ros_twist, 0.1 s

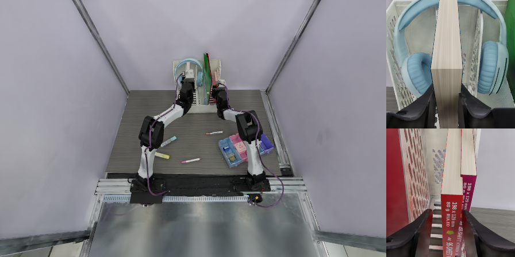R 630 -133 169, 100 7 4, 7 -100 1, 33. L 597 57 273, 100 1 4, 1 -100 0, 19. Camera -167 10 966, 50 2 -86, 0 -100 -3

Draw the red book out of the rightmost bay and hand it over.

right_twist: {linear: {x: 0.000, y: 0.000, z: 0.000}, angular: {x: 0.00, y: 0.00, z: 0.00}}
right_gripper: {position: 0.032}
left_twist: {linear: {x: 0.007, y: 0.002, z: -0.126}, angular: {x: 0.00, y: 0.00, z: 0.00}}
left_gripper: {position: 0.000}
